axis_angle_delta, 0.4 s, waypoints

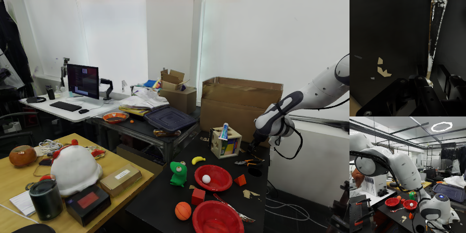R 629 -370 22, 27 0 -96, -2 100 0, 25. Camera 252 594 610, 70 -61 -37, -65 -76 2

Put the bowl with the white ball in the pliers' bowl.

position: -1.0 3.5 7.0; rotation: -0.10 0.48 -0.87 0.5
